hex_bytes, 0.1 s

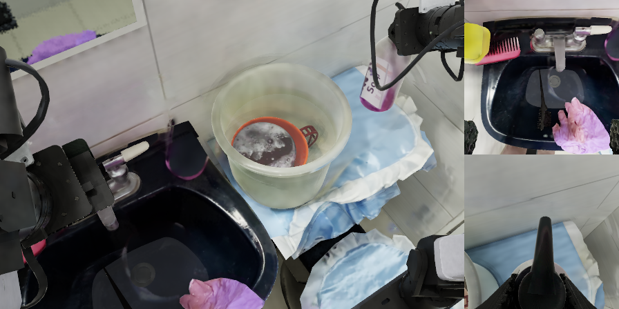R 279 521 534, -15 72 68, 98 0 21, 30. L -196 404 173, -25 89 39, 86 2 51, 94. Camera 825, 0 87 50, 100 0 0

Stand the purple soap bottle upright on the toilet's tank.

72F7F48B28027F5805FFC800800800800800800000
